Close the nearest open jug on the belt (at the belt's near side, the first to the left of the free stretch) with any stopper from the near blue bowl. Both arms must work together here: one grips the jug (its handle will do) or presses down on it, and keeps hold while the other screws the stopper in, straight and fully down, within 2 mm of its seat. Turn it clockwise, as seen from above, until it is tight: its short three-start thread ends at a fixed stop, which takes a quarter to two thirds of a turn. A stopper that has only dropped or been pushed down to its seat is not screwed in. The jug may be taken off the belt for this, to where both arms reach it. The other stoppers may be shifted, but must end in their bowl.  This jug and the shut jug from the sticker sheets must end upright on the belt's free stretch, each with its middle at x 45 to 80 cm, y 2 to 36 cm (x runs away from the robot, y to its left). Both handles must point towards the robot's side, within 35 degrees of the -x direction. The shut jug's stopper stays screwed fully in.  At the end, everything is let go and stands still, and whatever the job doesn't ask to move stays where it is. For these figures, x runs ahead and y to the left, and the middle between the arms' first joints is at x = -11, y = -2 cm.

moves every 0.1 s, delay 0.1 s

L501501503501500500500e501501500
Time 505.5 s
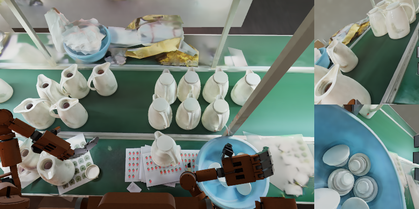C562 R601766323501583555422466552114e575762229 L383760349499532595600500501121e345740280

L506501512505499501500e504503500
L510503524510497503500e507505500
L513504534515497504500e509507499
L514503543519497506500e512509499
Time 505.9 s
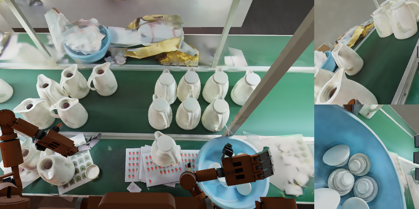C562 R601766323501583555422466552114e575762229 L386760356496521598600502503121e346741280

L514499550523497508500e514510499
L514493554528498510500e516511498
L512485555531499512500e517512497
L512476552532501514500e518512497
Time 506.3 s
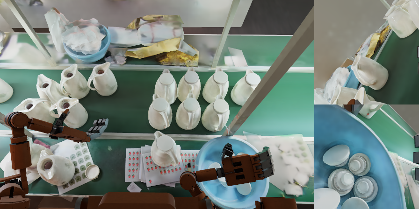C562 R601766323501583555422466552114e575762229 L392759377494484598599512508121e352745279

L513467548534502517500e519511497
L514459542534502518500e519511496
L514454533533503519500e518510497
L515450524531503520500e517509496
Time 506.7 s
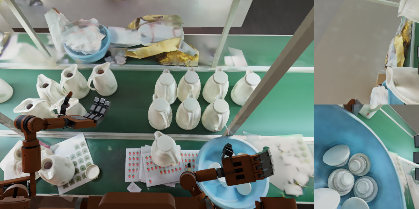C562 R601766323501583555422466552114e575762229 L397745396509439579594532514121e359750277

L516450516529503519500e516508496
L516454509525503517500e514507497
L514461504521502515500e512505497
L511469502515501511500e509504499
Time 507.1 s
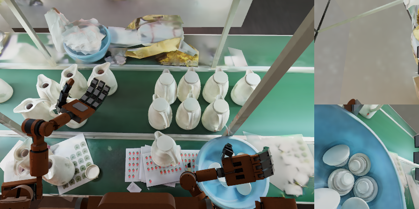C562 R601766323501583555422466552114e575762229 L404727402532419549584549525121e365753276

L507480500509500506500e506502500
L503490500504500502500e503501500
L501495500
L500496500
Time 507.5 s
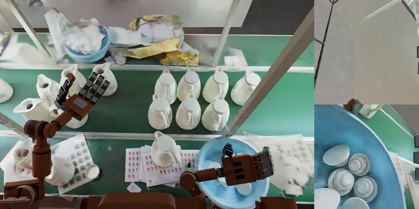C562 R601766323501583555422466552114e575762229 L407721402540417539580553530121e367754275

L500496500
L500496500
L501496500
L501498500
hold
L497499501501499500500e500500499
L491498502502498503500e498500498
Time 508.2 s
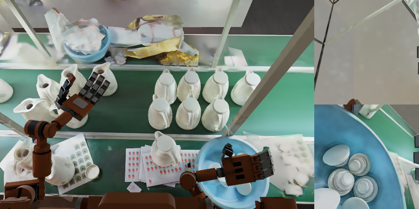C562 R601766323501583555422466552114e575762229 L407721402540417539580552530121e367754275

L483497505504496506500e496500497
L475496506507493508500e494500495
L468492507509491512500e493500493
L463491507510491515500e491500493
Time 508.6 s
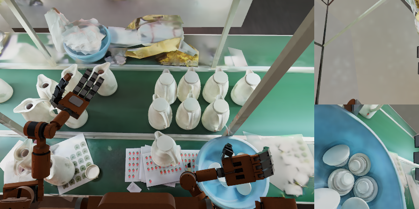C562 R601766323501583555422466552114e575762229 L400719404545418535572557540121e365754273

L459487505512490518500e489499491
L459485502513490522500e488499490
L461482500513490525500e487498490
L465480497513491528500e486498489
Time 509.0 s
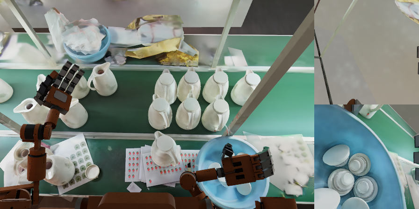C562 R601766323501583555422466552114e575762229 L383713406563428529547565560121e360754270

L472479494513493531500e486497488
L479481491513494534500e484497487
L488484490512496536500e484496487
L496490490511497538500e484495488
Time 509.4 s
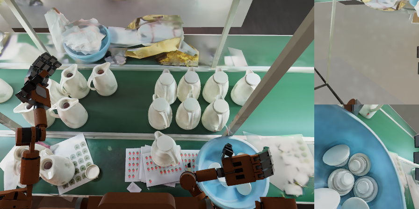C562 R601766323501583555422466552114e575762229 L372704403588459524509564576121e354752265

L503498490509499539500e484494487
L510508490506501542500e484494487
L513517490504502542500e484493487
L514526490502503541500e485493488
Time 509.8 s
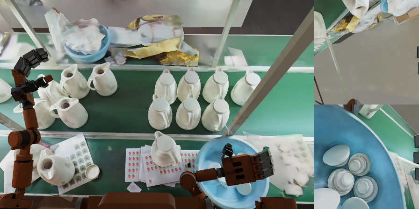C562 R601766323501583555422466552114e575762229 L373705399597512522475548584121e347750260

L513537491499504541500e485492489
L509545491497505540500e486492490
L503550491495505538500e487492491
L496553490494505536500e488492492
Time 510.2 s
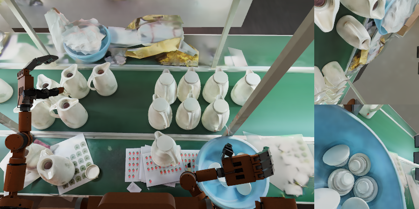C562 R601766323501583555422466552114e575762229 L378721395574565516457528586121e341747255

L492552488493505532500e489493492
L487550488492504530500e490493493
L482548489492503528500e491493495
L480543488492503524500e492494495
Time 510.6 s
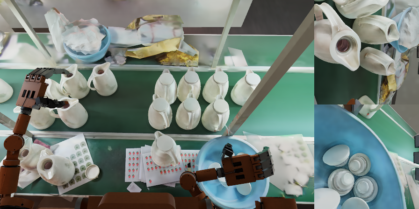C562 R601766323501583555422466552114e575762229 L374742390537593504453515587121e336744252

L480536489493503520500e493494496
L483528490494502516500e495496497
L487519492495501511500e496497498
L491511496498500507500e498498499
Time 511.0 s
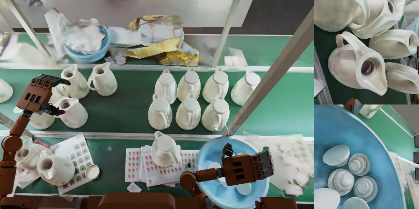C562 R601766323501583555422466552114e575762229 L366756386510599494452510587121e334741251

L497504499e499499499
hold
hold
hold
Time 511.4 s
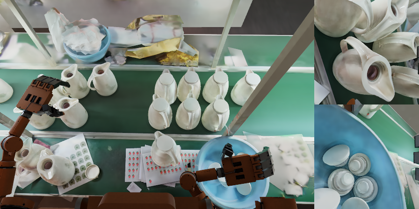C562 R601766323501583555422466552114e575762229 L364758385506600493452509587121e333741250

hold
L499503500e500500501
L497510500499500500500e504503501
L496518500498501500500e508508502
L496523500e512510502
L499525500e514512502
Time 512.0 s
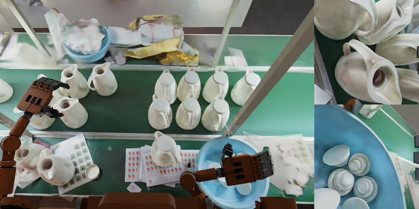C562 R601766323501583555422466552114e575762229 L362764386503600492452509587121e335743250

L502523500500501498500e515512503
L504519501500502498500e514510504
L504514501e511508503
L503508501501501499500e507505502
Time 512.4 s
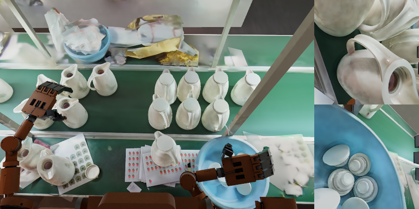C562 R601766323501583555422466552114e575762229 L362773386504600491453510588121e341747251

L502503501e503502500
hold
hold
hold
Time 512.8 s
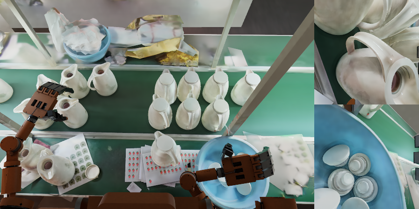C562 R601766323501583555422466552114e575762229 L363775386505600492454509588121e342748252

hold
L500500502e501500502
L501500506e502501506
L501501507e502500507
L501501504e501500504
hold
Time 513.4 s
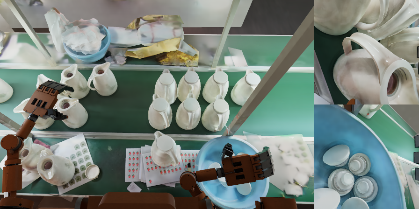C562 R601766323501583555422466552114e575762229 L363774388505600493454509588121e343748253

hold
hold
hold
R500500500500500500472 L500500500500500500460
R500500500500500500472 L500500500500500500460
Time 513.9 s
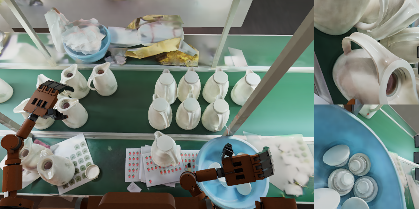C562 R601766323501583555422466552098e575762229 L363774388506600493454509588101e343748254

R500500500500500500506 L500500500500500500473
L500500500500500500469
L500500500500500500491
L500501500
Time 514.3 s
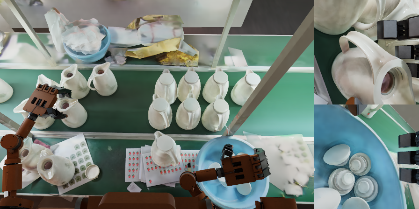C562 R601767323501583555421467552087e575762229 L363773389507600493454509588056e343748254

hold
hold
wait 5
L499496500
L499490500
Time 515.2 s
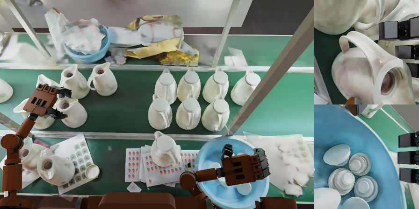C562 R601767323501583555421467552087e575762229 L363773389507600493454509588056e342748254

L499482499
L500474500
L500484500
L498495501
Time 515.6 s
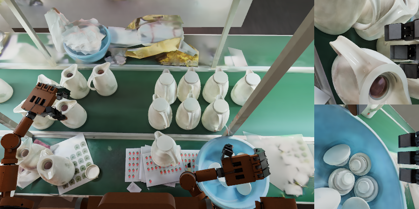C562 R601767323501583555421467552087e575762229 L364767388505599491455510589053e337744253

hold
hold
hold
hold
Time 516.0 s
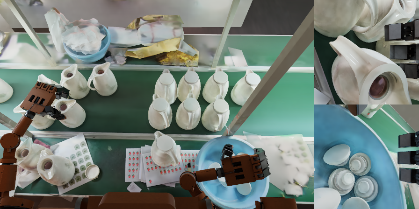C562 R601767323501583555421467552087e575762229 L363767388504600491455510589053e336743253

L507498502501501500500e501500501
L526495507504502499500e502500505
L549490512507504498500e502499509
L567486512508505498500e502497514
L576487507507505497500e502496516
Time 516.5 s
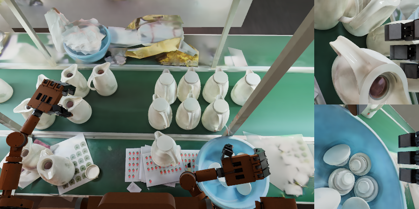C562 R601767323501583555421467552087e575762229 L377764391504600499458503591053e336743256

L575493500504504498500e502495516
L570496494502502498500e501494516
L558502489500502501500e500494514
L542506487e500495511
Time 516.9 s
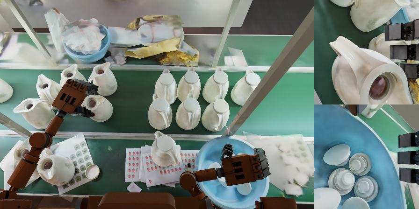C562 R601767323501583555421467552087e575762229 L407763390505600504463498593053e337741262

L527504489497501498500e501498505
L507501497e500499502
L502499499
hold
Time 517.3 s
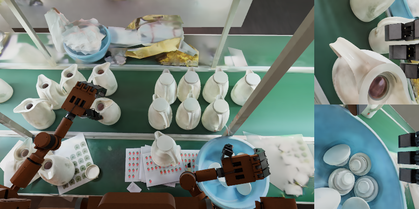C562 R601767323501583555421467552087e575762229 L417764387506600502464501593053e338740265

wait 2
L504500501e504503501
L515498503500496498500e512509505
L530497503498493495500e522514510
L544497501496492495500e532517516
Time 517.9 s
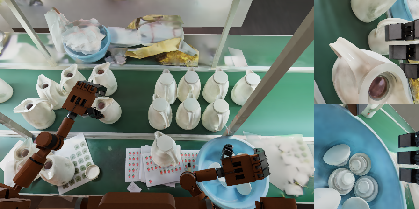C562 R601767323501583555421467552087e575762229 L419763388507600502459501591053e341742267

L555501493493492496500e538518519
L561504483490495498500e542515521
L563504474488498501500e542512521
L559504469488501503500e539508520
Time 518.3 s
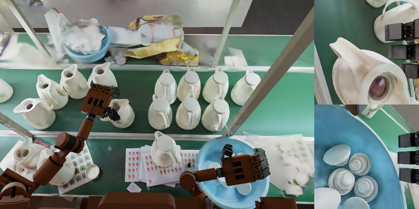C562 R601767323501583555421467552087e575762229 L442765383509599491450512586053e356748274

L548503470490503503500e531505516
L530500480494503502500e519502509
L512499492e507501504
L502499498
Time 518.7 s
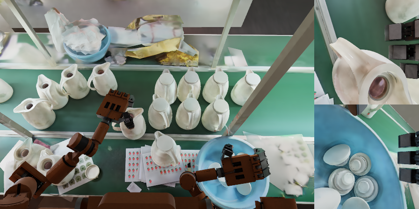C562 R601767323501583555421467552087e575762229 L459767373505598479452521585053e367751279

hold
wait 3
L500507502502499500500e503505493
L499519504504499500500e508511480
L498522502504500501500e508512478
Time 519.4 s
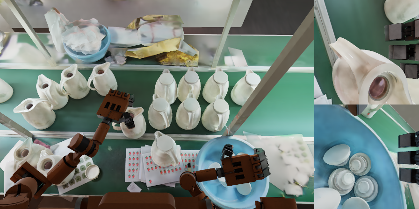C562 R601767323501583555421467552087e575762229 L459768374505598481452519586053e368751278

L499512500e504506489
L499503500
hold
hold
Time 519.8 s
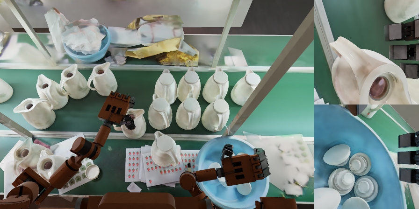C562 R601767323501583555421467552087e575762229 L459771374505599484452517586053e370754273

hold
L498502495502499501540
L497503490504498501540
L497504487504498500535
L497504487503498500522
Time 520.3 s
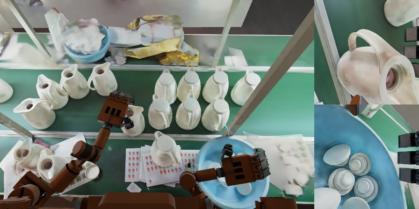C562 R601767323501583555421467552087e575762229 L458772371504599488450513586101e371756267

L497507488503499495506
L497509489504500488500
L497512494502502485500
L498512499500503485500e507505472
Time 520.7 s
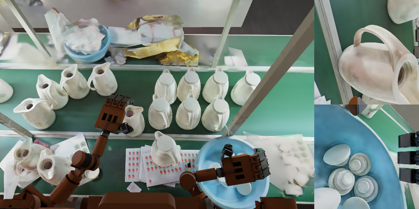C562 R601767323501583555421467552087e575762229 L457774367517598492452515586115e374760253

L499511500499503484500
L498510500498504484500
L499512500497504484500
L501510500497503485500e544503481
